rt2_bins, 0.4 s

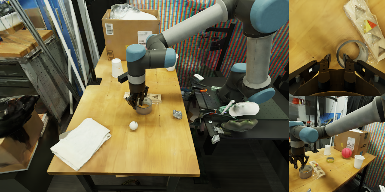R 588 244 65, 0 0 -100, -64 -77 1, 34. Camera 530 811 627, 4 -75 -66, -100 -4 0

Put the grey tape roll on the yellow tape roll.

0 128 128 121 128 128 128 153
